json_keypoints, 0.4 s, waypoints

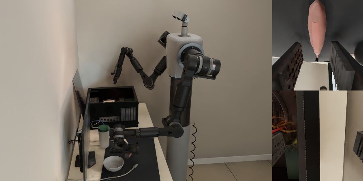R 479 -425 271, 30 1 -95, 2 -100 -1, 80. L 400 318 23, -28 -66 -69, 92 -39 -1, 30. Camera 513 1776 982, -9 -93 -34, -99 10 0
{"right": {"points": [443.7, -426.4, 385.7, 478.5, -374.9, 271.6, 480.3, -474.9, 270.8]}, "left": {"points": [434.4, 398.2, 105.4, 423.3, 308.8, 22.3, 377.2, 328.1, 22.7]}}

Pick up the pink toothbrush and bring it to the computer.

{"right": {"points": [444.7, -424.5, 386.9, 479.5, -373.0, 272.8, 481.3, -472.9, 272.0]}, "left": {"points": [434.3, 397.4, 98.1, 423.3, 308.0, 15.0, 377.2, 327.4, 15.3]}}
